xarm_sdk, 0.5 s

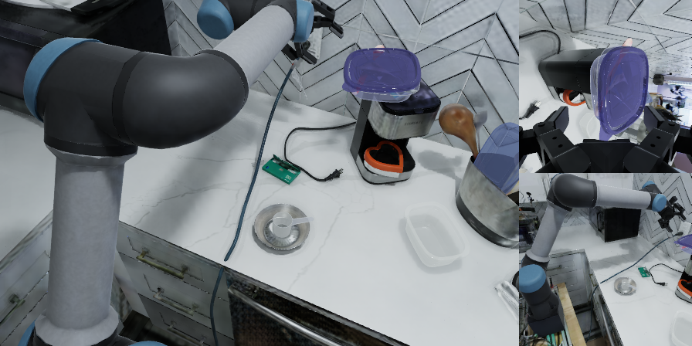R 755 8 338, 21 -79 -57, 12 -56 82, 85. Camera -82 -212 838, 61 29 -74, 42 -91 0
arm.set_servo_cartesian([755.1, 8.2, 338.4, 125.1, -1.2, 13.7])
arm.set_gripper_position(849)

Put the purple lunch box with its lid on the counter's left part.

arm.set_servo_cartesian([768.3, -40.2, 297.9, 125.1, -1.0, 13.4])
